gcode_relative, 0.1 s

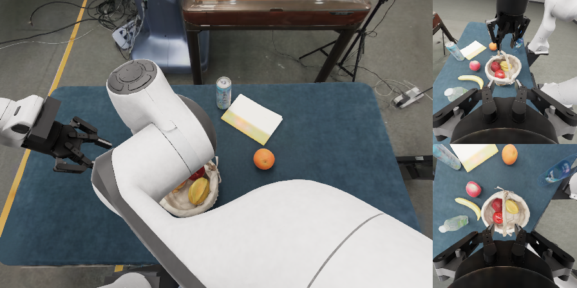R 343 96 274, -1 0 -100, -91 -42 0, 50. L 349 273 304, -6 -67 -74, -99 -3 11, 50. Camera 131 -24 854, 41 2 -91, 1 -100 -2

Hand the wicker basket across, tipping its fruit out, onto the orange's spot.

T1 G91 G1 X0.0 Y0.0 Z0.0 A0.0 B0.0 C0.0 S50.0
T2 G91 G1 X0.0 Y0.0 Z0.0 A0.0 B0.0 C0.0 S50.0
